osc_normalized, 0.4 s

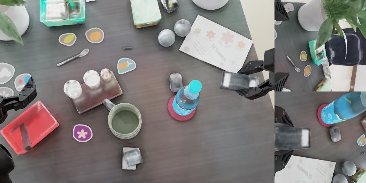R 427 -297 80, 14 48 -87, 96 -27 0, 53. L 474 345 187, 78 -22 -59, -26 -97 1, 108. Camera 182 41 967, 27 -2 -96, -9 -100 0

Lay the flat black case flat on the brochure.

[0.376, 0.011, -0.029, 0.003, 0.000, -0.164, 0.79, 0.000, 0.000, 0.000, 0.000, 0.000, 0.000, -1.00]
